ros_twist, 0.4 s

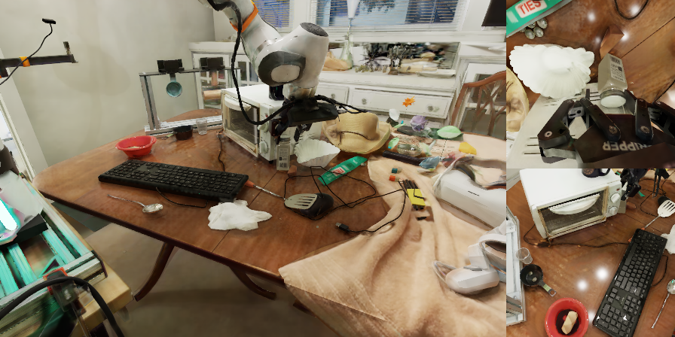R 690 -190 98, 19 32 -93, -86 51 0, 64. Camera 11 -654 417, 66 60 -46, 66 -75 -3

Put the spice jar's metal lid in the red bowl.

twist: {linear: {x: -0.001, y: 0.001, z: 0.000}, angular: {x: 0.01, y: 0.01, z: -0.42}}
gripper: {position: 0.064}
